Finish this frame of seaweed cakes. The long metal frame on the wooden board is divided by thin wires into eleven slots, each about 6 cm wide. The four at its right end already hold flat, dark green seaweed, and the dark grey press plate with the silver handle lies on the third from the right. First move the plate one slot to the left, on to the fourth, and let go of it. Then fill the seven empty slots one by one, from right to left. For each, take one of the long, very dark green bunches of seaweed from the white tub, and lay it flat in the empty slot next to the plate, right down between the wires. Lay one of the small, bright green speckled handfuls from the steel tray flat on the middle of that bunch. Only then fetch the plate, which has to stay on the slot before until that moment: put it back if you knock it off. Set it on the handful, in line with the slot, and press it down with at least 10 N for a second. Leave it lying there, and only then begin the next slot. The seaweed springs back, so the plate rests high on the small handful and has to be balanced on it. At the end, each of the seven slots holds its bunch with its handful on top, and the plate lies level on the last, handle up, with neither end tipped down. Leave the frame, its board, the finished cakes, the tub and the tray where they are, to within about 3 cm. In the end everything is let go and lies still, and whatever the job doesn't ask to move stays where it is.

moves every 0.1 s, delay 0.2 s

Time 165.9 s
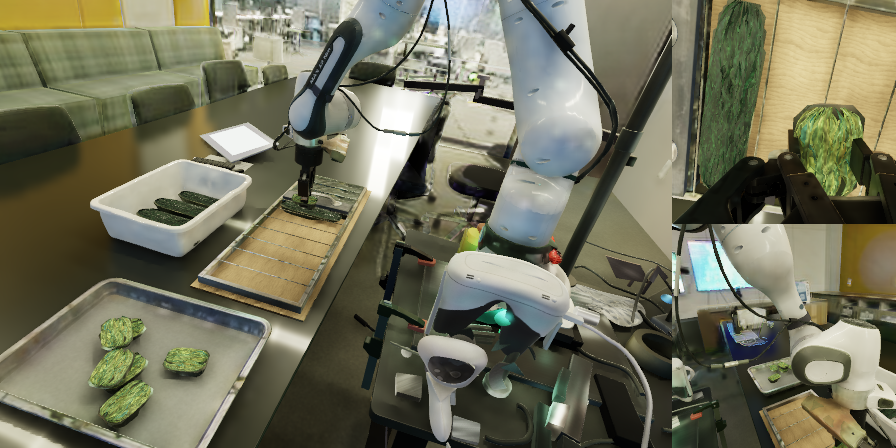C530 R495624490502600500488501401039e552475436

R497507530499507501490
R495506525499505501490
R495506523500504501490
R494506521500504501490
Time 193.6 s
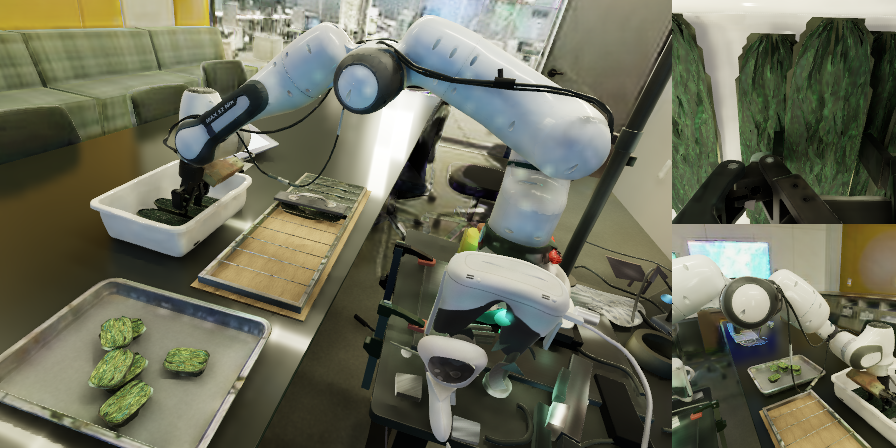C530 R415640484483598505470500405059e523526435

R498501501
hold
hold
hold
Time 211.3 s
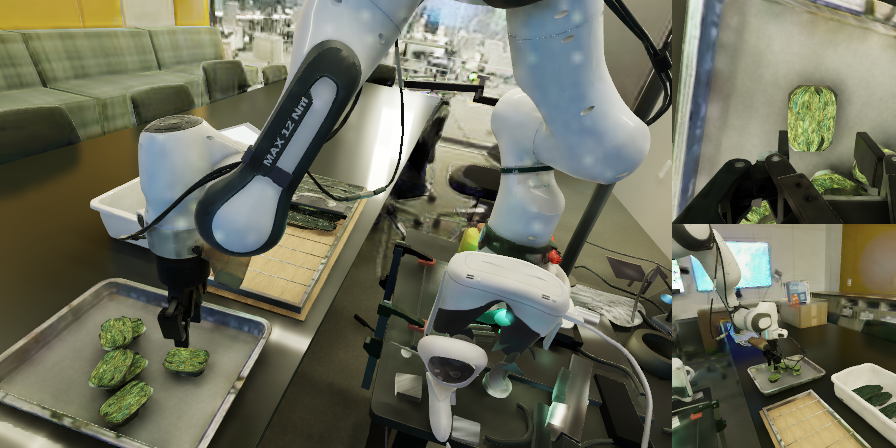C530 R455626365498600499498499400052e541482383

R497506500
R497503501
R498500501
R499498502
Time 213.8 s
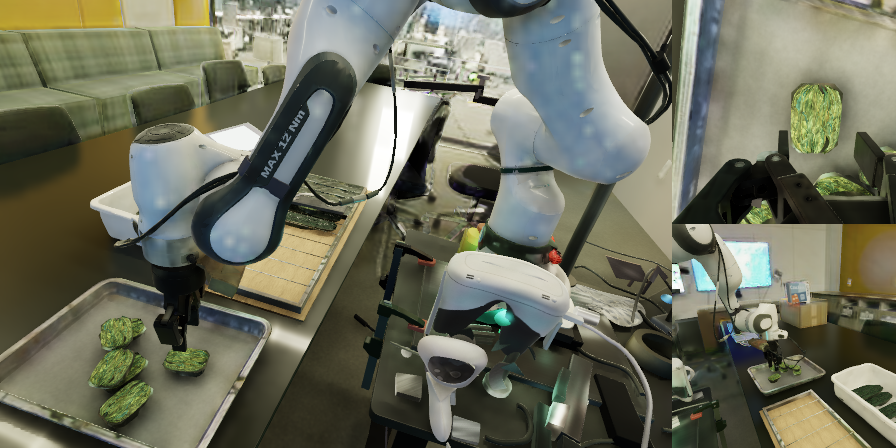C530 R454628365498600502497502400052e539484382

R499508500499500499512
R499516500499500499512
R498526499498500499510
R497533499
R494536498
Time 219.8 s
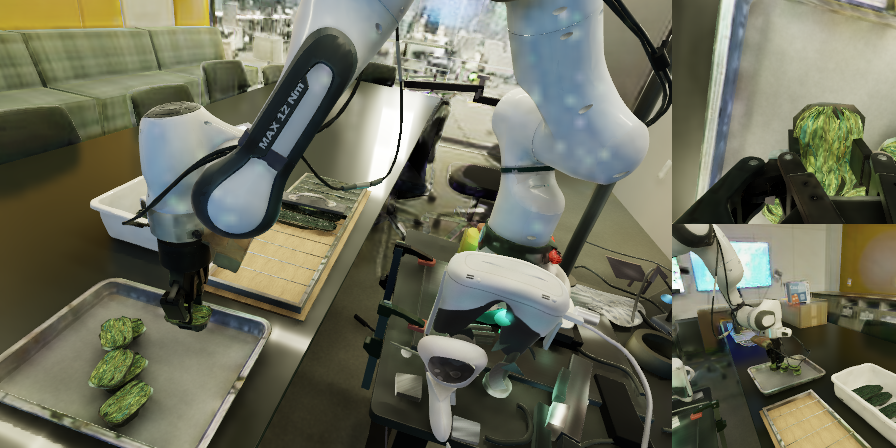C530 R454623371499600499495499400039e541480386

R514499545
R514498544500501501490
R513498544500501502490
R513497544500502502490
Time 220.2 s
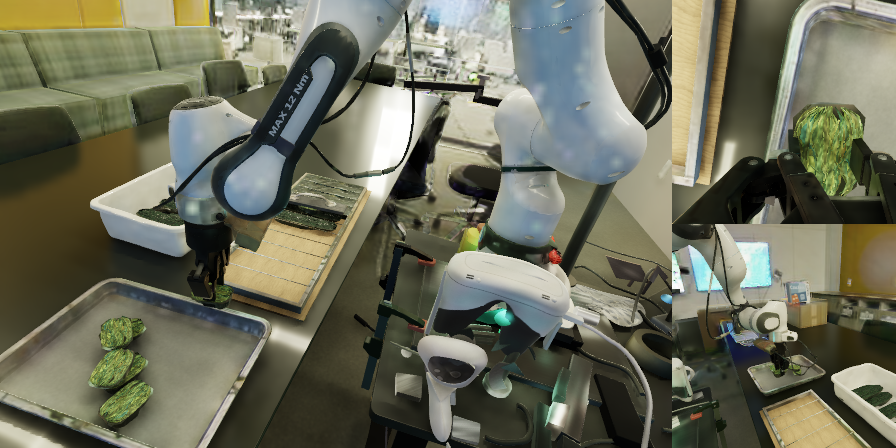C530 R460624385501600500492500400039e543477391

R513497544
R512497543499502502490
R512497543499502502490
R511497543499502502490
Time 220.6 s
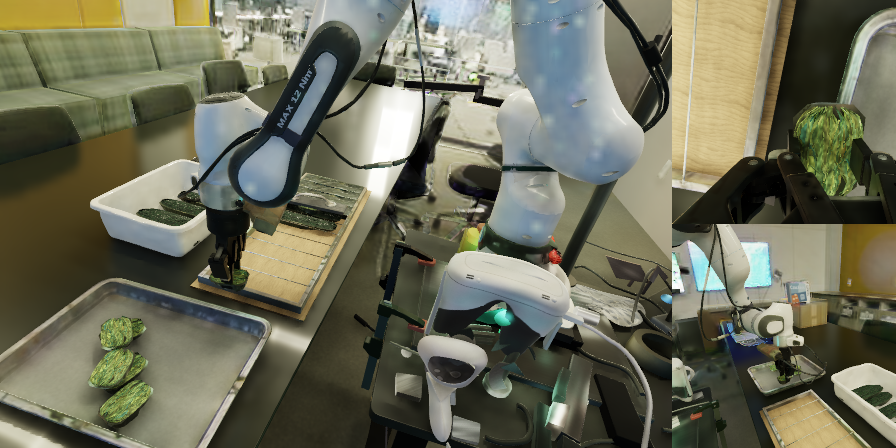C530 R465624401501600501490501401039e544475397

R511497543499502502490
R511497543500502502490
R511497543500502502490
R510497543500502502490
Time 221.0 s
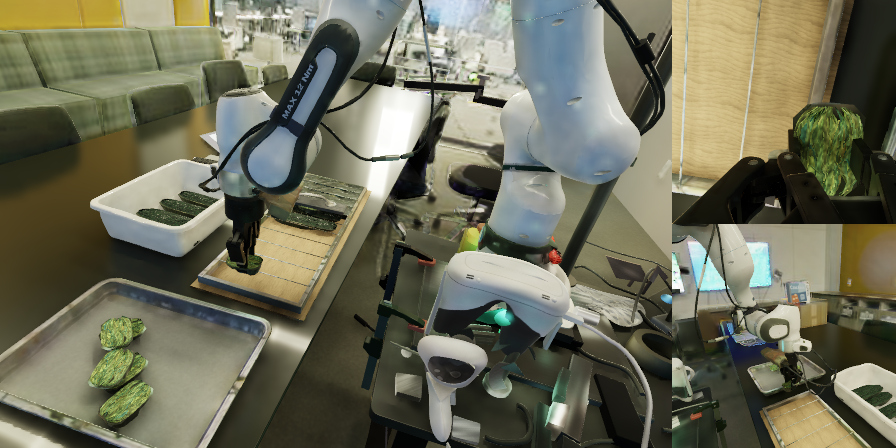C530 R469625414502600500487501401039e545473403

R510497543500502503490
R509497543500502503490
R510498543500502502490
R510498544499502502490
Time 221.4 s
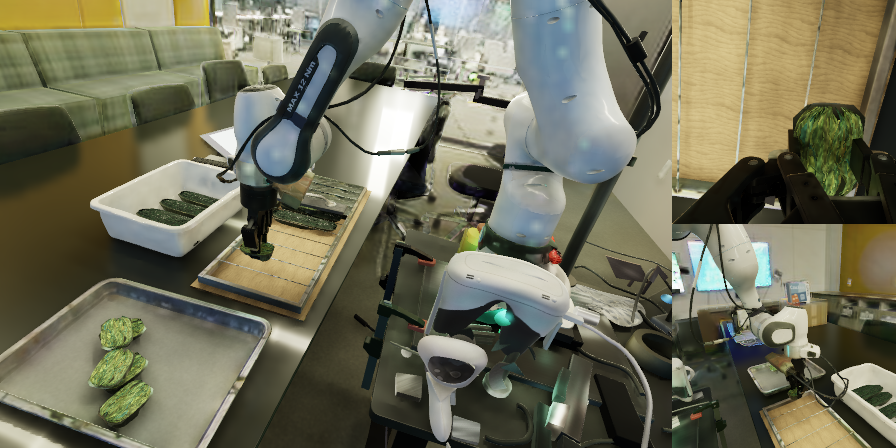C530 R473625428501600501485501401039e546473408

R509498544499502502490
R509497545500502503490
R508498544500502503490
R508498543500502502490
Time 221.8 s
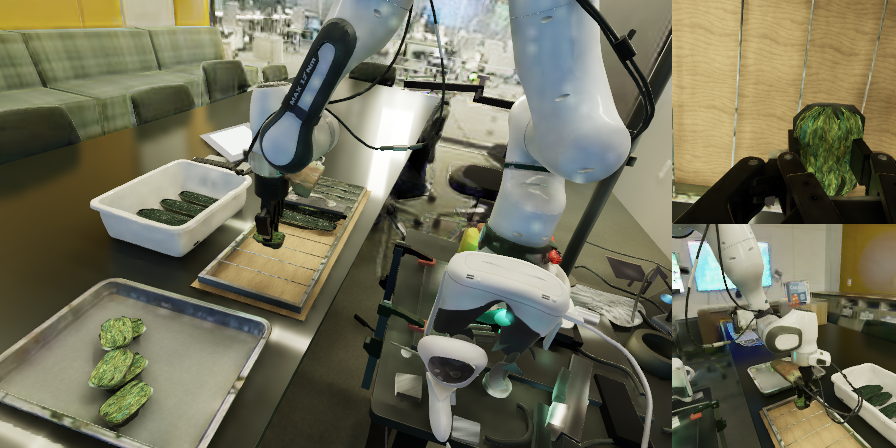C530 R478625441501600500482500402039e547472413

R508498544
R508499545500502502490
R507499546
R506500546500502502490
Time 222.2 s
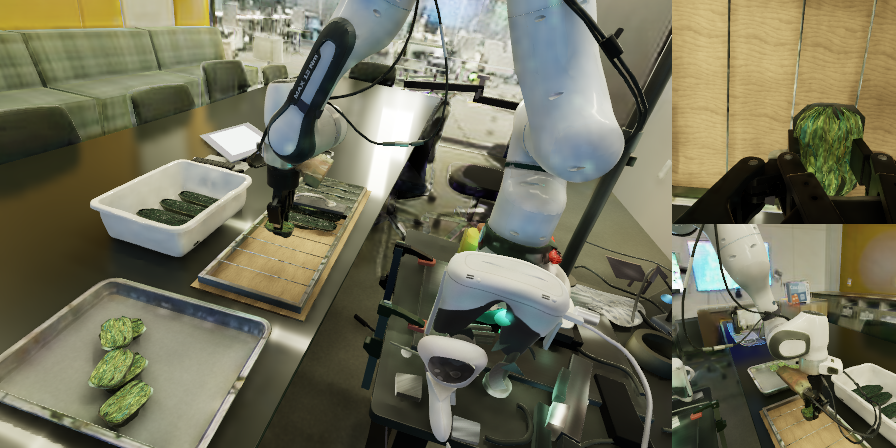C530 R482625453501600500480500402039e548472418

R505500547501502502490
R504501548
R503503548501502501490
R503504549500502501490
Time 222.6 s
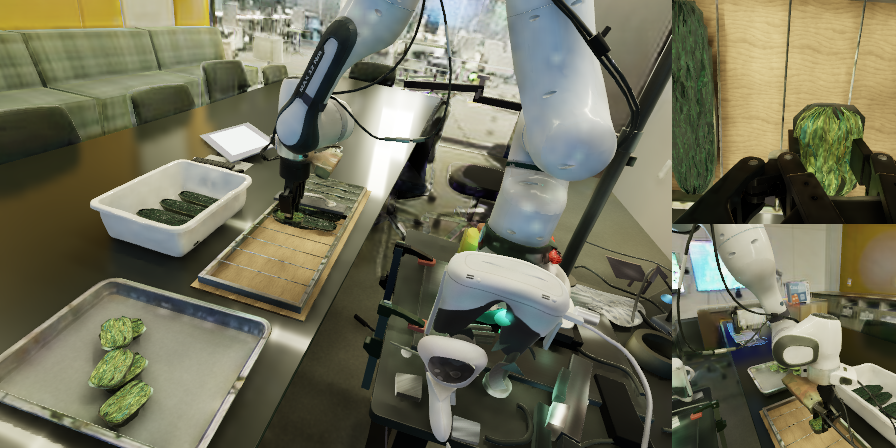C530 R488625467500600500477500403039e549472424

R499506536
R499506533
R498507530499501500490
R498506530
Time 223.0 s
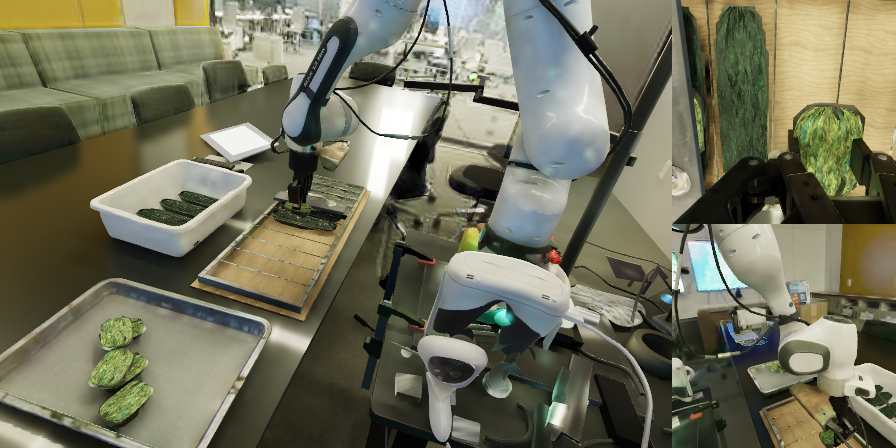C530 R491624480499600501475500403039e550473429

R496506524
R496506522
R496505520500501500490
R495505519
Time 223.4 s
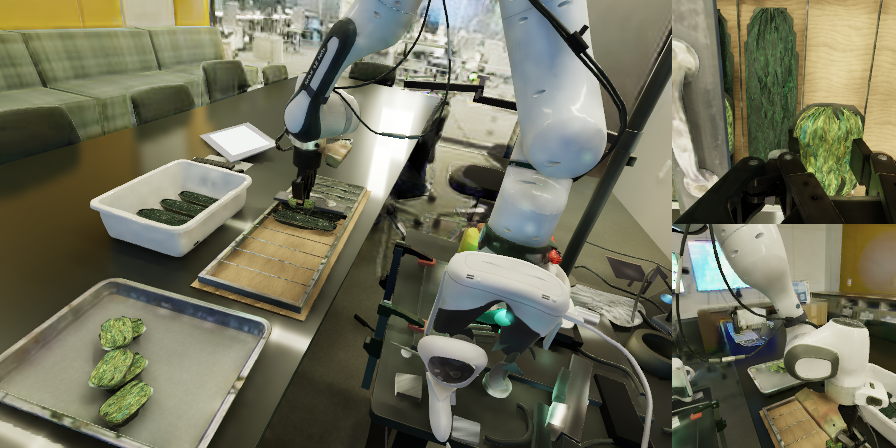C530 R493625486499600501474500404039e550474432

R496505518
R496505517
R496505517
R496505517
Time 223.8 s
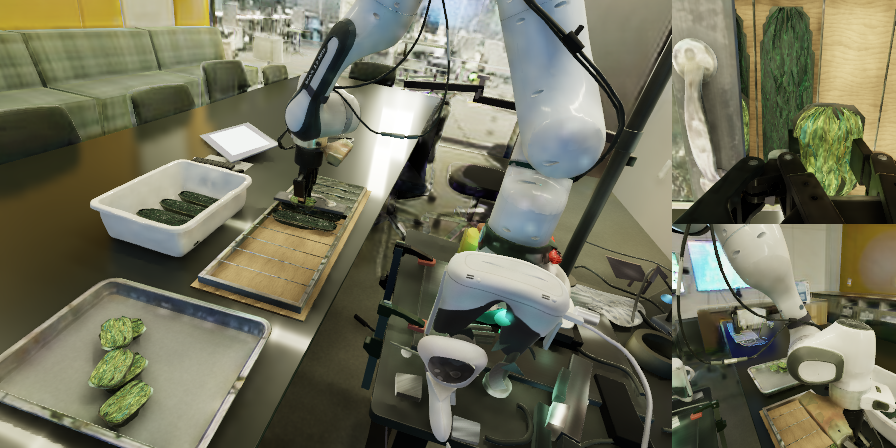C530 R494625490499600501473501404039e550475433

R496505517
R495505514
R494505511
R494505509
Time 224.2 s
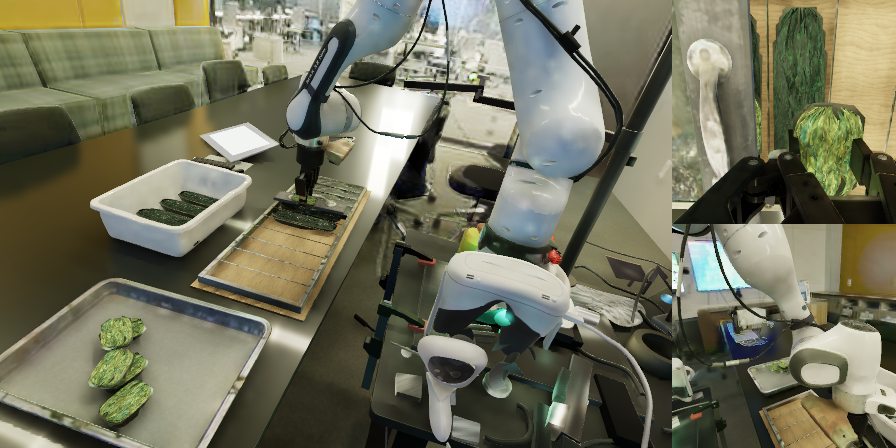C530 R494625492499600501472501404039e550475434

R493505508
R494504507
R496504505
R498502502
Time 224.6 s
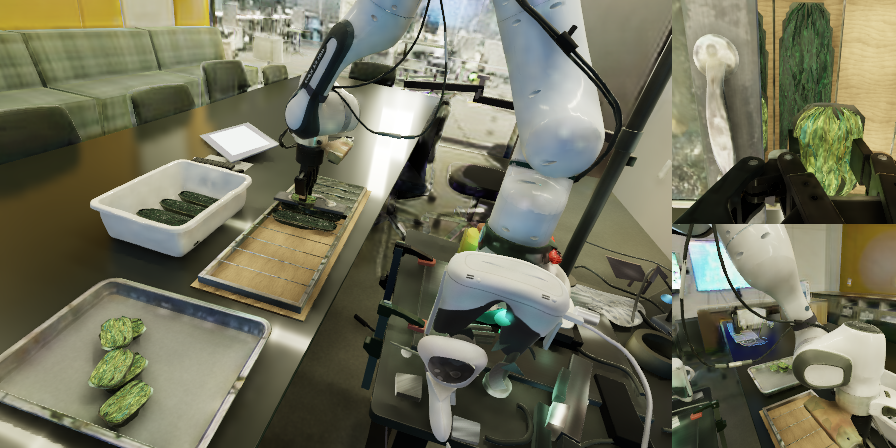C530 R494625494499600501473500404039e550476435

hold
R500499498
R500499498
R500499498
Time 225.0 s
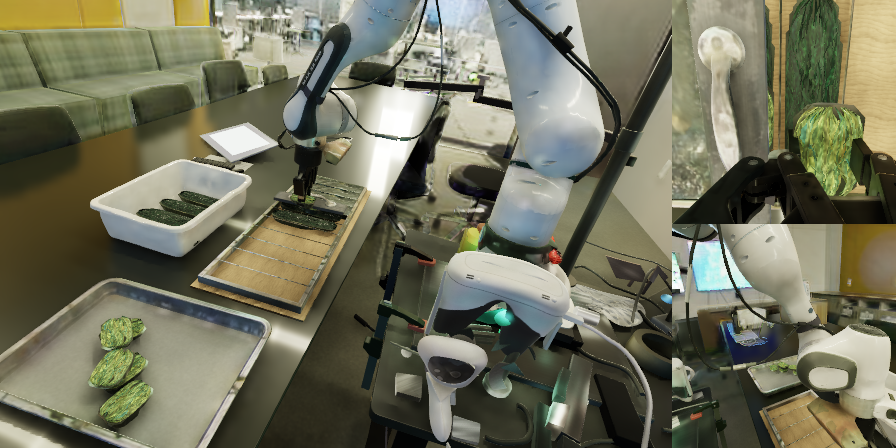C530 R493626495499600501473500404039e549478436

R500498498
R501498499
R501498499
R501498499
R501498499
R501498499
R501498499
R501498499
R501498499
R501498499
R501499499
R501500498
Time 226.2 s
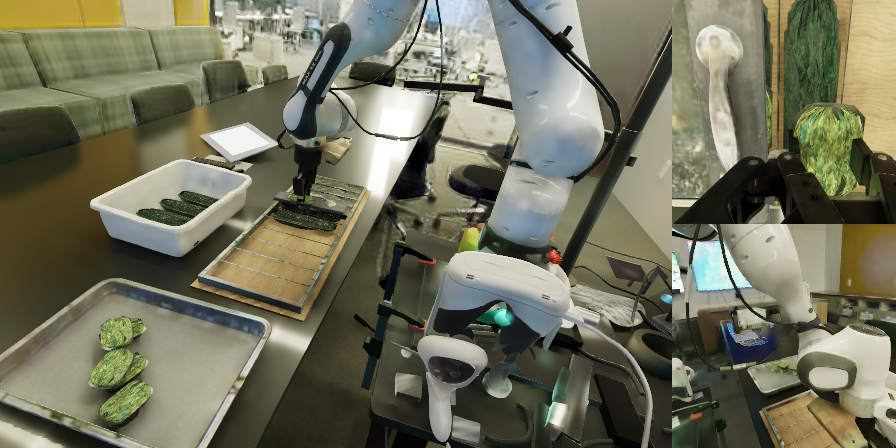C530 R493626495499600501473500404039e549478436

R502500498
hold
hold
hold
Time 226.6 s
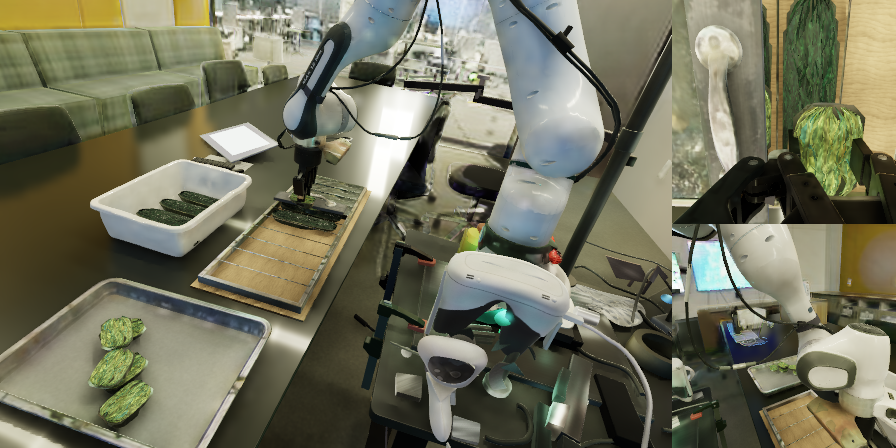C530 R493626495499600500473500404039e549478436

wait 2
R501510501
R502518501
R502523501500501501490
R501522503
R500523505
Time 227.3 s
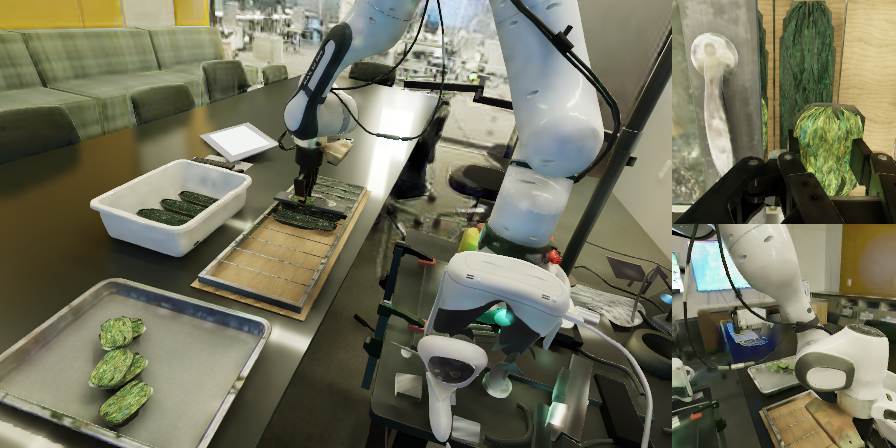C530 R494627494499600499473499404039e549478437

R499522506
R498520506
R497520506
R497519506
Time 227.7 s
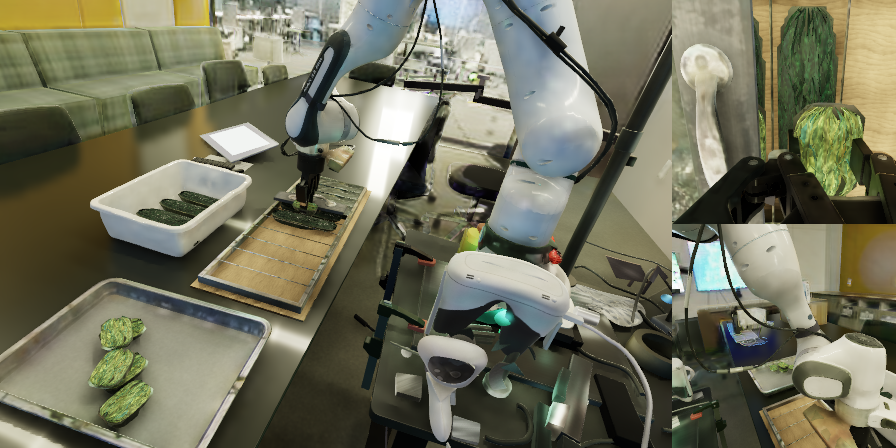C530 R495631493499600499472498404039e548479438

R496519506
R496519507
R495517507
R495514507
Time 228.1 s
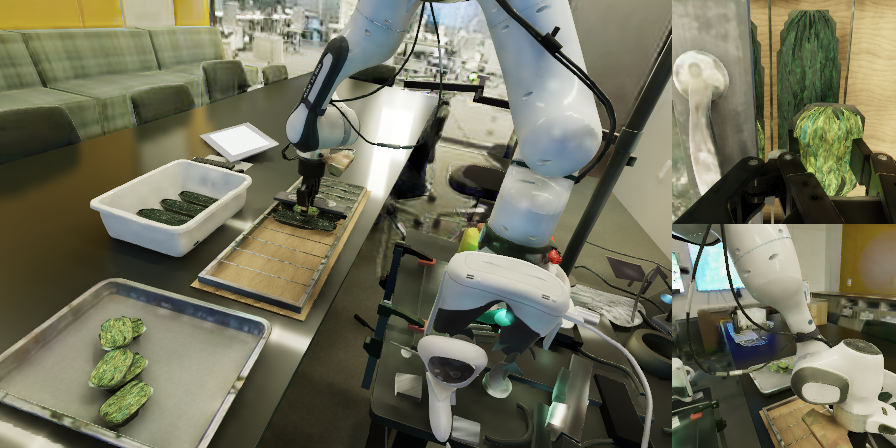C530 R496634493499600499472498404039e547481439

R494511508
R493510508
R493509508
R493509508
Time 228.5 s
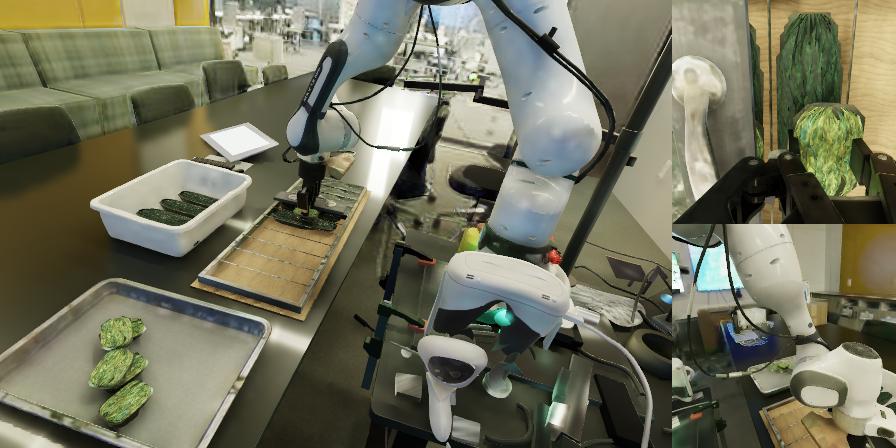C530 R496636493499600499472499404039e547482440

R495509507
R496507505
R498505503
hold
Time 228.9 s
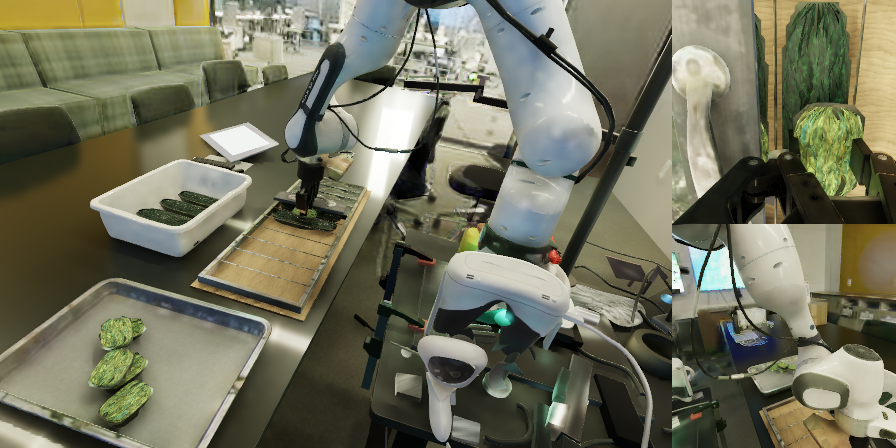C530 R495637494498600500472499404039e546483441

hold
R500497499
R500497499
R501497499
